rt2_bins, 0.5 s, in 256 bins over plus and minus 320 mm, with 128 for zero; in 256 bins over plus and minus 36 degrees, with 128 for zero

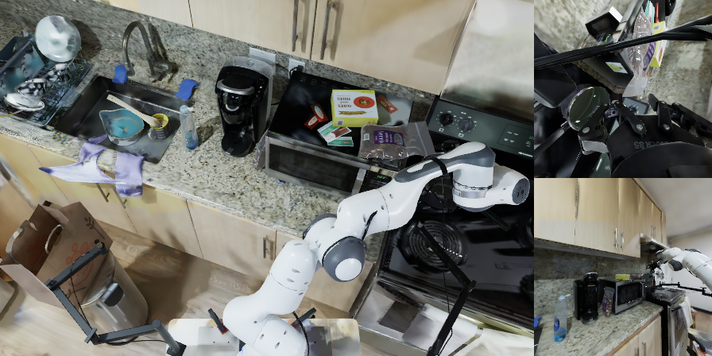R 520 -567 378, 74 27 -61, 58 20 79, 59. Camera -326 -6 1617, 53 0 -85, -1 -100 0

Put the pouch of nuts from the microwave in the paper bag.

0 141 134 115 128 129 131 80
